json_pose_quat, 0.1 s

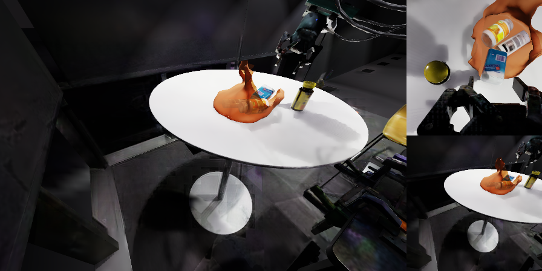R 604 -57 141, -4 49 -87, 82 51 25, 68. Camera 288 515 259, 65 -44 -62, -53 -85 4
{"arm": {"position": [0.604, -0.057, 0.141], "rotation": [0.132, -0.444, -0.860, -0.215], "gripper": 0.068}}

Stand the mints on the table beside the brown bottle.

{"arm": {"position": [0.623, -0.058, 0.122], "rotation": [0.147, -0.493, -0.822, -0.246], "gripper": 0.069}}
